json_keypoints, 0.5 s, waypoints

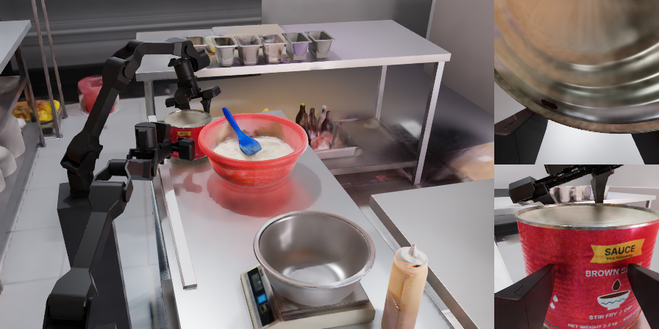R 293 387 94, 58 81 -9, 82 -58 0, 55. L 391 524 94, 22 -25 -94, -81 49 -31, 56. Camera 142 -1009 802, 23 84 -50, 96 -26 0
{"right": {"points": [224.2, 289.3, 104.0, 262.6, 408.6, 93.6, 324.1, 365.1, 93.6]}, "left": {"points": [365.2, 553.5, 207.3, 360.3, 542.3, 82.0, 422.0, 505.3, 105.9]}}

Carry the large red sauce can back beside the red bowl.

{"right": {"points": [230.5, 289.3, 102.1, 269.3, 408.7, 96.1, 330.1, 365.7, 95.1]}, "left": {"points": [365.7, 547.5, 194.8, 360.2, 533.8, 69.9, 421.7, 497.3, 94.0]}}
